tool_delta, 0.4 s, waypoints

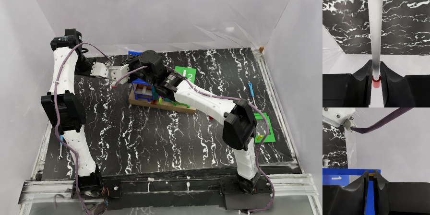R -144 639 604, -75 20 62, 5 -93 36, 9. L -368 771 641, 5 97 25, -19 25 -95, 10. Camera 967, -2 86 51, 100 3 0

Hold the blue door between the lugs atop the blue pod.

R500500500500500500491 L508500500500500500490
